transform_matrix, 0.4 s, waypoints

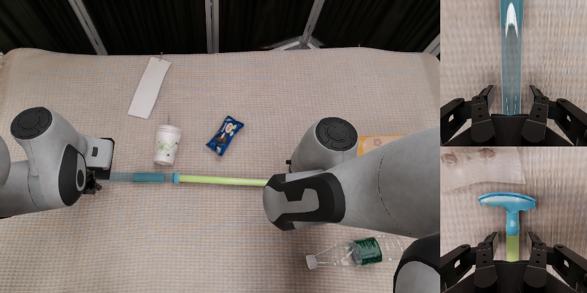R 388 -194 24, 0 0 -100, -100 -2 0, 42. L 373 322 24, 0 1 -100, -100 -5 0, 50. Camera 158 -18 852, 36 3 -93, 7 -100 0
right matrix: 0.021 -1.000 0.001 0.388 -1.000 -0.021 0.002 -0.194 -0.002 -0.001 -1.000 0.024; gripper: 0.042
left matrix: 0.050 -0.999 -0.001 0.373 -0.999 -0.050 0.007 0.322 -0.007 0.000 -1.000 0.024; gripper: 0.050

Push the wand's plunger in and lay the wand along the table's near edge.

right matrix: 0.012 -1.000 0.004 0.389 -1.000 -0.012 0.000 -0.195 0.000 -0.004 -1.000 0.024; gripper: 0.000
left matrix: 0.042 -0.999 -0.001 0.373 -0.999 -0.042 0.005 0.321 -0.006 0.001 -1.000 0.024; gripper: 0.006
